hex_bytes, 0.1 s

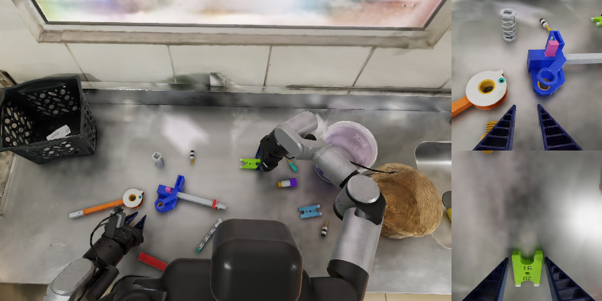R 133 1169 461, -23 97 1, -3 0 -100, 47. L -262 1123 257, 35 53 77, 93 -10 -36, 29. Camera 1181, 1 92 40, 100 -1 0

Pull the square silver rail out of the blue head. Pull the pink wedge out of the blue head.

7FE7FC7F68008008008818008008008008008009CF
